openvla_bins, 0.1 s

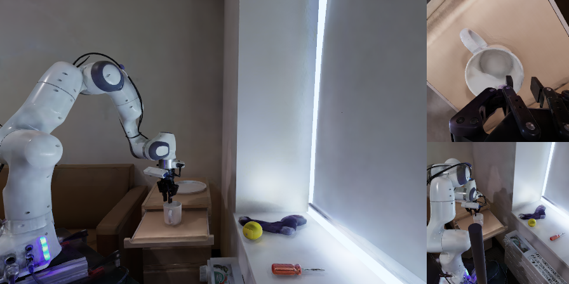R -233 297 1198, -2 99 11, -80 -8 59, 34. Camera 527, 0 -99 -12

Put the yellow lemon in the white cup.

137 122 121 128 127 128 118
